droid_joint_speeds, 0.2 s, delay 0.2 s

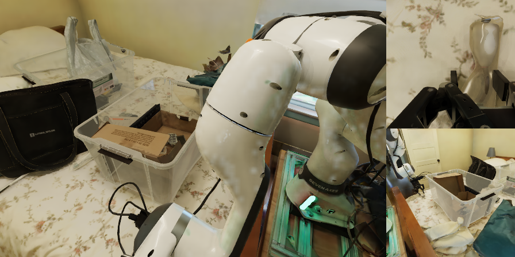R joints 44 42 11 -112 -43 131 -13, 372 379 42, 21 -43 -88, -97 -22 -12, 47. Camera 211 571 716, 32 -72 -62, -89 -45 5

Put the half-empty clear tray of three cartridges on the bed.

[-0.10, -0.55, 0.14, -0.13, 0.28, -0.35, -0.29, 0.45]
